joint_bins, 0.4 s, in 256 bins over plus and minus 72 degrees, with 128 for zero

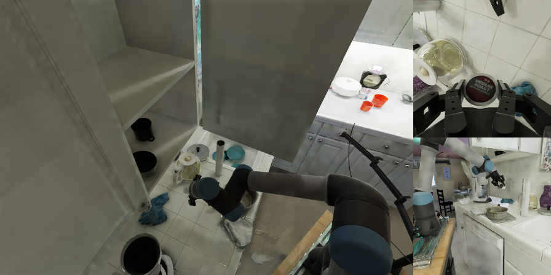R joints -159 -74 103 -147 -105 154, 591 307 211, 52 -8 -85, -57 71 -41, 45. Camera 156 572 1096, 54 -44 -72, -63 -77 0

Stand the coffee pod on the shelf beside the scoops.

132 119 112 150 116 77 15
